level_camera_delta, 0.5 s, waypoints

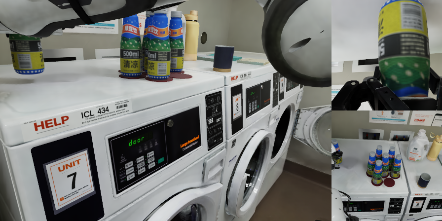R -368 21 614, -39 57 72, -88 0 -48, 63. Camera 145, 2 33 94, 100 -5 0

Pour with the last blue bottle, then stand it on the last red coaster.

R498494501501500500460
